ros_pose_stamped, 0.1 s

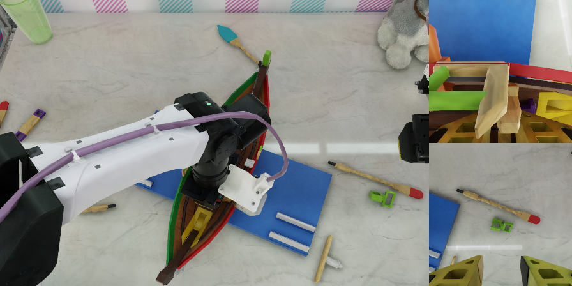R 272 -306 187, 24 0 -97, 0 -100 0, 29. L 247 26 68, 0 0 -100, -92 39 0, 18. Camera 12 2 714, 46 3 -89, 1 -100 -2
right_pose: {position: {x: 0.2723, y: -0.3058, z: 0.1874}, orientation: {x: 0.993, y: 0.001, z: 0.119, w: 0.001}}
right_gripper: {position: 0.0289}
left_pose: {position: {x: 0.2472, y: 0.0262, z: 0.0675}, orientation: {x: 0.551, y: -0.834, z: -0.002, w: 0.000}}
left_gripper: {position: 0.0180}

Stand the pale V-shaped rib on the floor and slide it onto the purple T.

right_pose: {position: {x: 0.2723, y: -0.3058, z: 0.1873}, orientation: {x: 0.993, y: 0.001, z: 0.119, w: 0.001}}
right_gripper: {position: 0.0297}
left_pose: {position: {x: 0.2471, y: 0.0257, z: 0.0678}, orientation: {x: 0.551, y: -0.834, z: 0.002, w: 0.000}}
left_gripper: {position: 0.0241}
